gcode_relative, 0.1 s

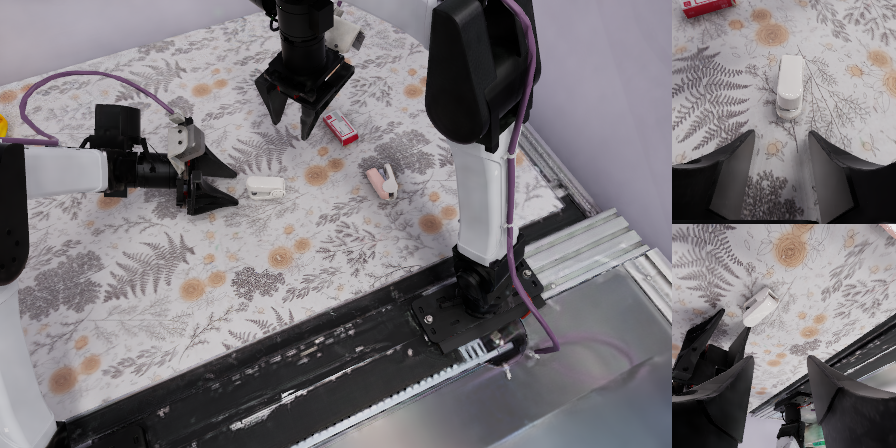R 321 -142 160, 0 0 -100, -85 -52 0, 51. L 347 -23 25, -24 -92 -30, -97 26 -2, 52. Camera -124 -12 690, 43 -19 -88, -41 -91 0

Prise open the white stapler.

T1 G91 G1 X0.0 Y0.0 Z0.0 A0.0 B0.0 C0.0 S51.2
T2 G91 G1 X0.0 Y0.0 Z0.0 A0.0 B0.0 C0.0 S51.2
